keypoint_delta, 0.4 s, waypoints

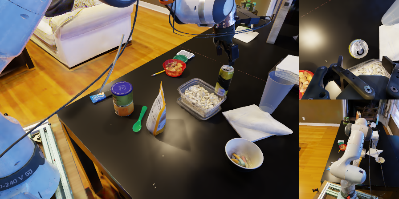R 308 433 731, 29 95 7, 25 0 -97, 88. Camera 623, -1 67 75, 100 1 0

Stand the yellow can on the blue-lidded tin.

R524581506501500500502499500
